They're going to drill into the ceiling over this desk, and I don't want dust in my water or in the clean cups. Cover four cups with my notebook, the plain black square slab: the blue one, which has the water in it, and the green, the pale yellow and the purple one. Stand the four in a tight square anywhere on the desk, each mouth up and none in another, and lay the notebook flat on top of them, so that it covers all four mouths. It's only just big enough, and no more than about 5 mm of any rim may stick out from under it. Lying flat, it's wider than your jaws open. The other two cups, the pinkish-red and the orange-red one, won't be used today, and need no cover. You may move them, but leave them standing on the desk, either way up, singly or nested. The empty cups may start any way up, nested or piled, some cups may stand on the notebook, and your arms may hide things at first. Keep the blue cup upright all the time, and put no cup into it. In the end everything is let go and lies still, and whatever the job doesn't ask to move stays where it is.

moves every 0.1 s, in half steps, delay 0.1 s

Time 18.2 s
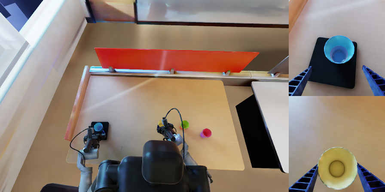C563 R537809335479569569596501529076e587762234 L399804320489569571599500515104e416745207

hold
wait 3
R502510500500500498490 L501510512
R502522498502500496490 L504518524
R502534494502500494490 L505536540
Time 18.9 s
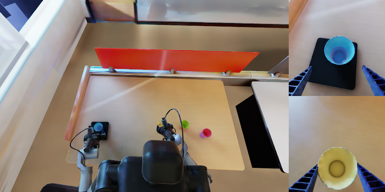C563 R538811335480568570596499529076e586762233 L399806322489569571599500515104e416747210

R501540492500500494490 L501548550
R502528496498500496519 L499546548
R500516498498500500519 L497540540
R498506500500500500516 L498528524498500500460
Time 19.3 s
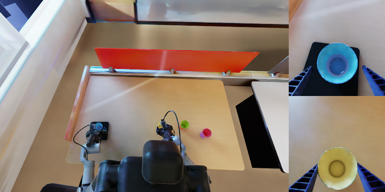C563 R538816334482569570596496529091e584762232 L398814331489569572599499516104e416751218

L499516514498500500460
L500508506498500502460
L502504502498502502460
L502504498498502500460
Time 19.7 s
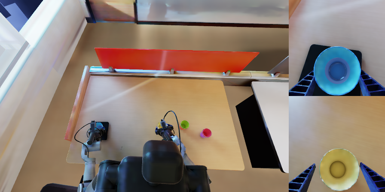C563 R538817334482569570596496529093e584762232 L398815333489569571599500516072e416753221

L502504498500500500460
L502506498
L502504498
L502504498
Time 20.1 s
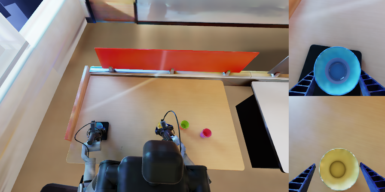C563 R538817334482569570596496529093e584762232 L398815333489569572599500516072e416753221

L502504498
R505482488 L500486500
R508464475 L500466500
R532446468498502500500 L530458506500510500490
R556438462496504500500 L563460508502518500490
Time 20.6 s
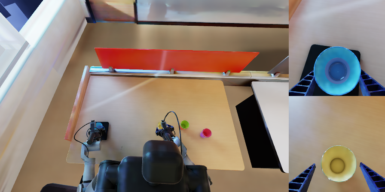C563 R540811329482570569596497528093e588760229 L400811333490570571599500514072e416752220

R599450477494508500510 L603482507500528500490
R628466489490510501510 L623496508500532500490
R648472498488512497506 L633502509502534500490
R644472496488510497500 L633500509502536500490
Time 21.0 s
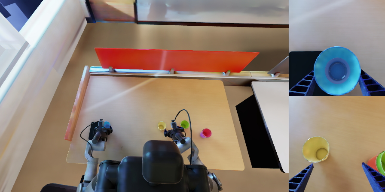C563 R563804325486576564598500522102e601753226 L423810334505570571600500493072e416753221

R640474496488510497500 L633502509502536500490
R636476497488512497500 L631500509502534500490
R600482499492508497500 L633500509500534498490
R568488499496506498500 L633500509502536500490
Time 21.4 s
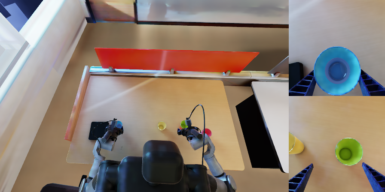C563 R588799324491581558599500516102e613743225 L450811335523570567595500469072e418756226

R530494500 L633500509502536500490
R512496501 L631504505500534500490
L631502509502534500490
L631504507500534498490
